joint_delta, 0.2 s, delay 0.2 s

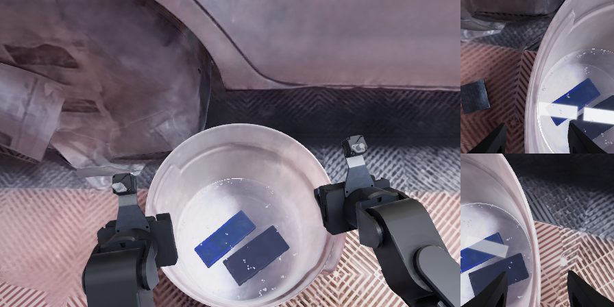R joints -29 42 45 -97 -54 -22 53, 484 -227 294, 54 23 -81, 27 -96 -9, 45. L joints 30 -15 -65 102 14 74 -78, 421 69 299, 56 0 -83, 13 -99 9, 45. Camera 273 -62 896, 42 1 -91, 2 -100 0

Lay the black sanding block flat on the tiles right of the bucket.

R444520516468500563568511 L554450474565458523407501
